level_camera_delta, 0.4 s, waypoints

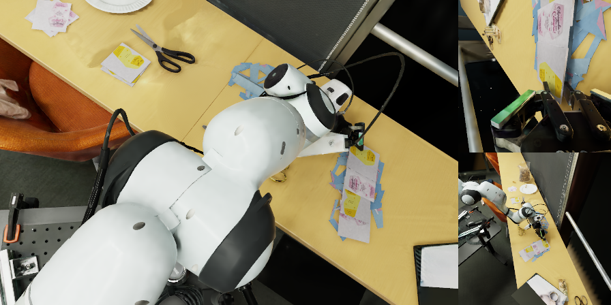R 461 820 342, 79 58 -20, -57 81 14, 29. Camera 852, 14 93 35, 99 -15 0

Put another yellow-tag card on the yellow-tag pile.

R504496500500500499471
